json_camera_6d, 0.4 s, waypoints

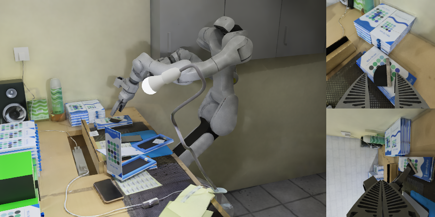R -171 -166 2066, -87 47 -17, 36 82 44, 0. L -275 20 2077, -46 71 53, 48 -30 83, 73. Camera 820, 0 -94 -34
{"right": {"position": [-0.171, -0.166, 2.066], "rotation": [-0.348, -0.321, 0.881, 0.360, 0.822, 0.441], "gripper": 0.000}, "left": {"position": [-0.275, 0.020, 2.077], "rotation": [-0.749, -0.631, 0.201, 0.476, -0.301, 0.826], "gripper": 0.073}}

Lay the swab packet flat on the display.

{"right": {"position": [-0.171, -0.166, 2.066], "rotation": [-0.349, -0.321, 0.881, 0.359, 0.822, 0.442], "gripper": 0.000}, "left": {"position": [-0.240, 0.034, 2.048], "rotation": [-0.790, -0.571, 0.223, 0.457, -0.307, 0.835], "gripper": 0.075}}
